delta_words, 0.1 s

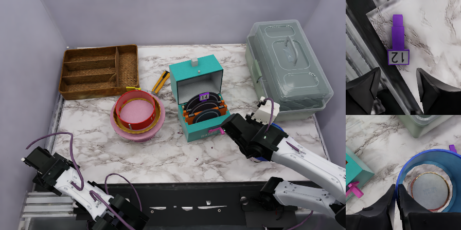R 277 796 381, 40 54 74, 89 -2 -46, 4. L -409 908 234, -46 86 23, 44 0 90, 55. Camera 956, -1 88 48, 100 1 0

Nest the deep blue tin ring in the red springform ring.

R right 4 up 46 near 5 tipnear 1 tipright 1 close 4 L right 0 open 1
